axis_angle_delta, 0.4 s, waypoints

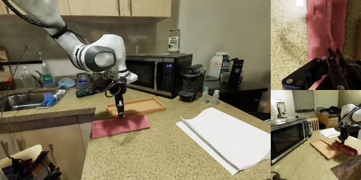R 454 3 68, 1 -1 -100, 47 88 0, 9. Camera 165 -434 375, 62 71 -33, 74 -67 -3

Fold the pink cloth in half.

position: 1.8 1.2 -3.5; rotation: 0.15 0.18 -0.97 1.7; gripper: 0.0
